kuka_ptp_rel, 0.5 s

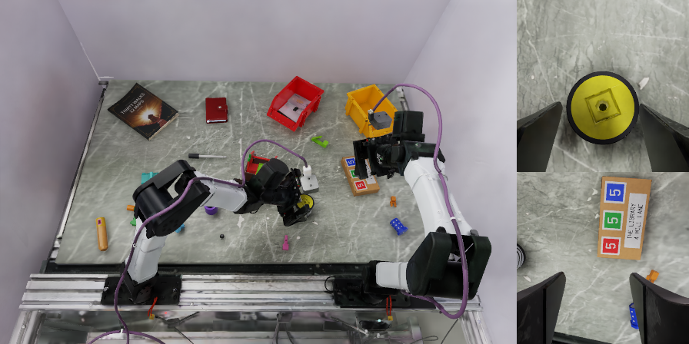R joints -5 74 61 -44 -11 -17, 305 -306 152, 55 15 -82, 27 -96 0, 71. L joints -54 116 60 21 23 15, 247 -132 29, 14 -85 -51, -99 -16 1, 83. Camera -200 28 953, 52 -3 -85, 0 -100 3

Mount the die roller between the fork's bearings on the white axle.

R: GRIP(70.8)
L: PTP_REL {A1 -0.03, A2 0.10, A3 -0.01, A4 0.18, A5 -0.01, A6 0.00}
L: GRIP(84.4)
